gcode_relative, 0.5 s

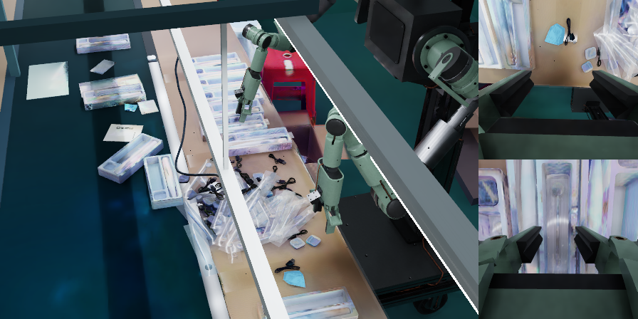R 510 -366 54, 28 -3 -96, -7 -100 1, 48. L 501 446 199, 1 -1 -100, 1 -100 1, 75. Base. Head -15 54. Camera 1074 1570 1363, -22 -76 -61, -96 28 0

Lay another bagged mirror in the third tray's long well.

T1 G91 G1 X20.1 Y20.3 Z37.0 A0.2 B-0.7 C4.2 S49.3
